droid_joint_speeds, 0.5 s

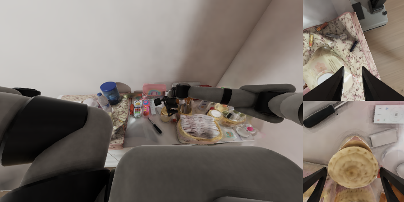R joints -51 37 -69 -110 -14 51 -67, 457 -58 107, -2 8 -100, 99 16 0, 89. L joints -5 129 -29 -120 14 -38 -44, 295 384 166, -11 -33 -94, -95 31 0, 29. Torso joints 704. Base. Camera 65 60 604, 70 0 -72, 0 -100 1

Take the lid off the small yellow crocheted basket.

[0.02, 0.00, 0.01, 0.00, 0.00, -0.01, 0.02, 0.31, 0.00, 0.00, 0.00, 0.00, 0.00, 0.00, 0.00, 0.67, 0.000, 0.000, 0.000, 0.000]
